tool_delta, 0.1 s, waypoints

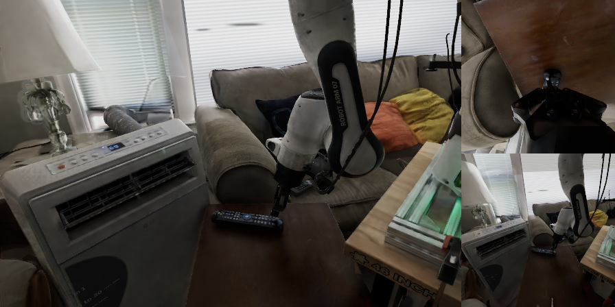R 99 474 576, -24 97 6, -26 0 -96, 0. Camera 524, -2 44 90, 100 6 0

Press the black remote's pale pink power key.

R499500507500500500501
